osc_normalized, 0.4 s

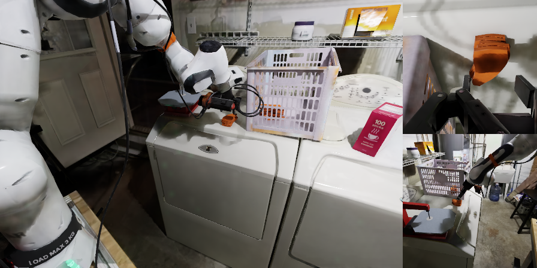R 718 5 71, 50 12 -86, -23 97 1, 58. Camera 44 -455 449, 62 58 -52, 67 -75 -4

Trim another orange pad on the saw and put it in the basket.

[0.003, 0.001, -0.091, 0.000, 0.000, 0.000, -0.32]
